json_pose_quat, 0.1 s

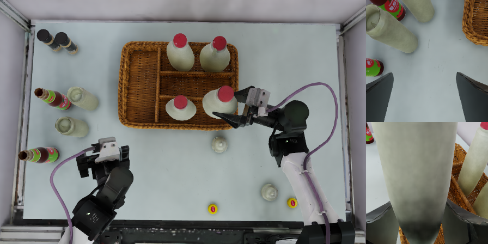R 437 -99 217, 29 96 -5, 96 -29 -2, 46. L 302 244 153, 79 34 -51, 20 -93 -31, 84. Camera 302 1 1008, 11 0 -99, 1 -100 0
{"right": {"position": [0.437, -0.099, 0.217], "rotation": [0.418, -0.586, -0.426, -0.549], "gripper": 0.046}, "left": {"position": [0.302, 0.244, 0.153], "rotation": [0.189, -0.869, -0.018, -0.457], "gripper": 0.084}}

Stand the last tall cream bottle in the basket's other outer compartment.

{"right": {"position": [0.436, -0.099, 0.215], "rotation": [0.419, -0.590, -0.424, -0.545], "gripper": 0.030}, "left": {"position": [0.327, 0.270, 0.133], "rotation": [0.223, -0.802, -0.148, -0.534], "gripper": 0.085}}
